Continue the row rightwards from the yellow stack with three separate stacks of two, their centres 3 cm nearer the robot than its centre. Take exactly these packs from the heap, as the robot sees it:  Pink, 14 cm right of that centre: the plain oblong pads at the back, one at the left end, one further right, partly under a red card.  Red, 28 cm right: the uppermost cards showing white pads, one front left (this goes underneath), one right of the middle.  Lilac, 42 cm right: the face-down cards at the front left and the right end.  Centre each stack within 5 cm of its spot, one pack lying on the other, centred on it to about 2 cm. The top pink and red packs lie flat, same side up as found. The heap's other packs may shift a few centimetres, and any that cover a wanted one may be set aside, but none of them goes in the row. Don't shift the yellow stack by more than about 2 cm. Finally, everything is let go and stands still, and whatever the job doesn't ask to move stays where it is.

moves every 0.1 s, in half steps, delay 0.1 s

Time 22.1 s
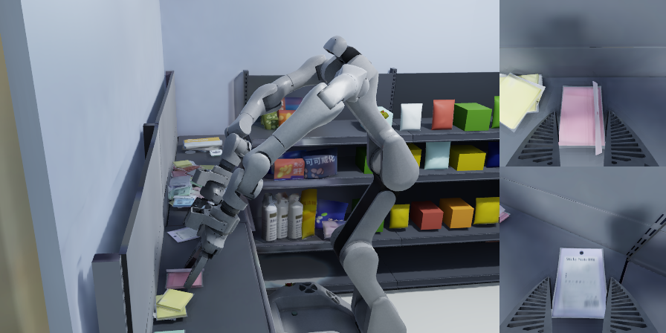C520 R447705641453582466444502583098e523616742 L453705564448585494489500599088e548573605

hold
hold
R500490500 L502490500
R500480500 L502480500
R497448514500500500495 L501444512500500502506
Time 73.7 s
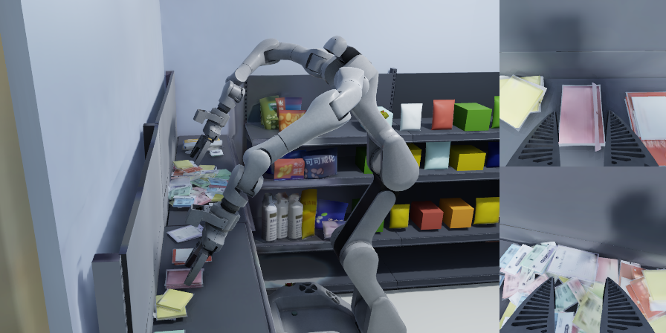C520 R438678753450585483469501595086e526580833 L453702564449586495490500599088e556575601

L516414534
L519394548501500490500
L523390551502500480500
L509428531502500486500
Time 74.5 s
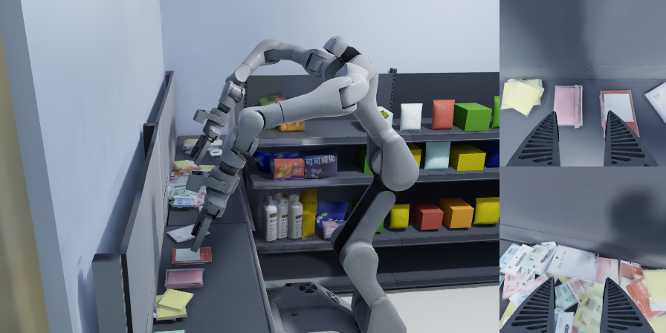C520 R438678753450585483469501595086e526580833 L458681574458590496490500599088e564564599

hold
hold
hold
hold
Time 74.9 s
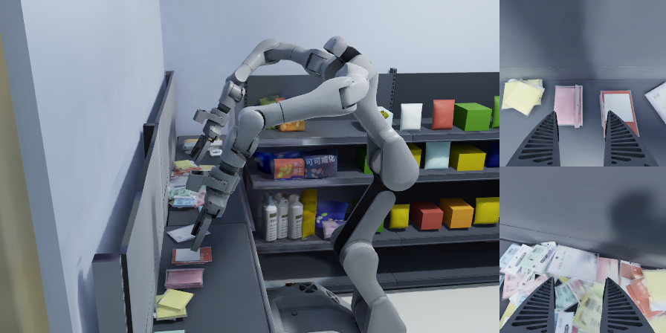C520 R438678753450585483469501595086e526580833 L458681574458590496490500599088e564564599

hold
hold
hold
hold
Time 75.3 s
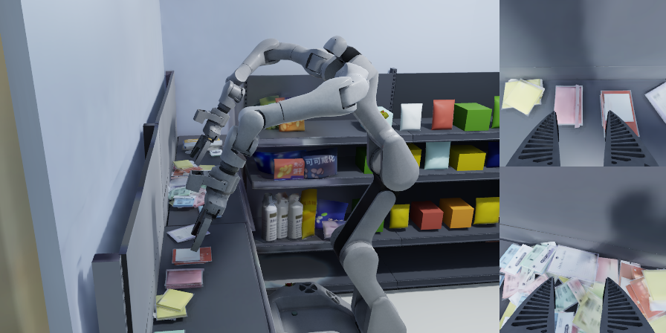C520 R438678753450585483469501595086e526580833 L458681574458590495490500599088e564564599

hold
hold
hold
hold
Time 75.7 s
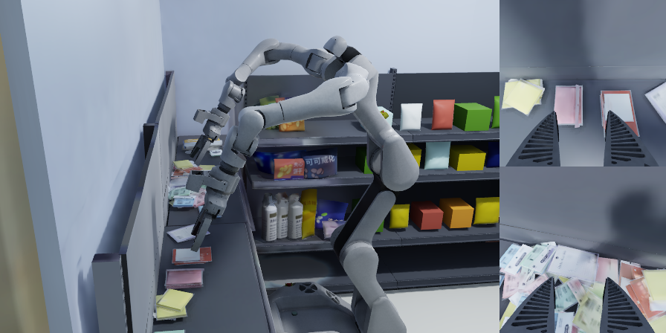C520 R438678753450585483469501595086e526580833 L459681574458590495490500599088e564564599

done
